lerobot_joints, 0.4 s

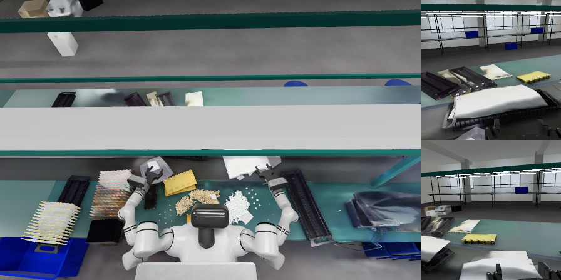R joints -9 122 -57 -105 -103 -59 119, 428 -315 212, 93 27 -25, 28 -96 0, 64. L joints 12 -112 65 106 106 54 -128, 420 332 191, 90 -24 -36, -28 -96 -6, 64. Camera -126 -41 1346, 55 3 -83, 2 -100 -3
{"right_j1.pos": -9.1, "right_j2.pos": 121.7, "right_j3.pos": -56.5, "right_j4.pos": -105.0, "right_j5.pos": -103.3, "right_j6.pos": -59.5, "right_j7.pos": 118.6, "right_grip.pos": 100, "left_j1.pos": 12.3, "left_j2.pos": -111.8, "left_j3.pos": 64.9, "left_j4.pos": 105.8, "left_j5.pos": 106.1, "left_j6.pos": 54.0, "left_j7.pos": -127.9, "left_grip.pos": 100}

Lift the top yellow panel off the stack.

{"right_j1.pos": -9.1, "right_j2.pos": 121.7, "right_j3.pos": -56.5, "right_j4.pos": -105.0, "right_j5.pos": -103.3, "right_j6.pos": -59.5, "right_j7.pos": 118.6, "right_grip.pos": 100, "left_j1.pos": 1.5, "left_j2.pos": -101.2, "left_j3.pos": 75.7, "left_j4.pos": 113.0, "left_j5.pos": 128.9, "left_j6.pos": 66.5, "left_j7.pos": -144.4, "left_grip.pos": 100}
